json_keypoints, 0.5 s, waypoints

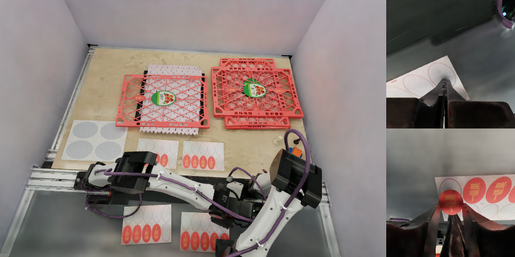R -196 -180 41, 0 0 -100, 2 100 0, 32. L -128 -180 21, -2 -27 -96, -34 -91 26, 0. Camera -180 -47 867, 46 0 -89, 5 -100 2
{"right": {"points": [-196.0, -179.4, 160.9, -196.0, -205.6, 41.0, -195.1, -153.8, 40.8]}, "left": {"points": [-125.4, -147.9, 136.6, -131.2, -188.8, 23.5, -124.5, -170.7, 18.4]}}

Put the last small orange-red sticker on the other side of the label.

{"right": {"points": [-196.8, -179.3, 183.6, -197.7, -201.1, 63.7, -197.0, -159.1, 63.4]}, "left": {"points": [-126.7, -148.5, 124.3, -131.2, -187.1, 10.3, -124.2, -168.9, 5.7]}}
